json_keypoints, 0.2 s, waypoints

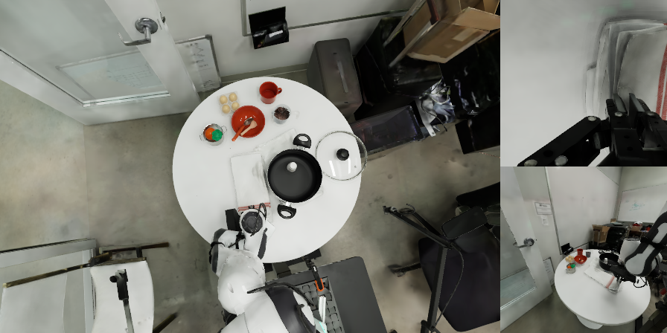R 440 63 71, -1 -2 -100, 99 -12 -1, 9. Camera 470 65 1287, 17 -4 -99, -27 -96 -1
{"arm": {"points": [441.7, 65.5, 190.7, 425.9, 65.1, 70.9, 454.6, 61.8, 70.6]}}

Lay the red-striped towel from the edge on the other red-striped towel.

{"arm": {"points": [439.6, 64.6, 166.1, 428.6, 65.9, 46.2, 448.4, 63.5, 46.0]}}
